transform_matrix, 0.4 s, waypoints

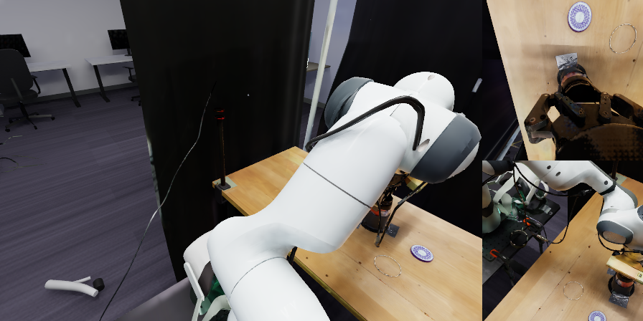R 669 121 92, 0 0 -100, -100 -9 0, 72. Camera -148 -168 722, 47 71 -53, 83 -55 0
matrix: 0.086 -0.996 -0.001 0.669 -0.996 -0.086 0.002 0.121 -0.002 0.001 -1.000 0.092; gripper: 0.072

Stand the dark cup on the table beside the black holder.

matrix: 0.085 -0.996 -0.006 0.669 -0.996 -0.085 0.004 0.121 -0.005 0.005 -1.000 0.172; gripper: 0.031
